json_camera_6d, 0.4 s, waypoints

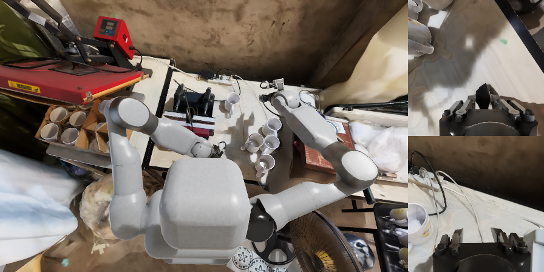R 340 -227 1104, -2 -28 96, 98 -21 -4, 50. L 74 108 1123, 31 18 93, -57 82 3, 26. Camera 1108, 1 -37 -93
{"right": {"position": [0.340, -0.227, 1.104], "rotation": [-0.209, -0.938, -0.278, 0.978, -0.206, -0.040], "gripper": 0.050}, "left": {"position": [0.074, 0.108, 1.123], "rotation": [0.761, 0.541, -0.359, -0.569, 0.821, 0.031], "gripper": 0.026}}

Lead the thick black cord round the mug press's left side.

{"right": {"position": [0.340, -0.227, 1.104], "rotation": [-0.211, -0.937, -0.277, 0.977, -0.208, -0.041], "gripper": 0.050}, "left": {"position": [0.076, 0.107, 1.121], "rotation": [0.761, 0.541, -0.359, -0.567, 0.823, 0.037], "gripper": 0.000}}
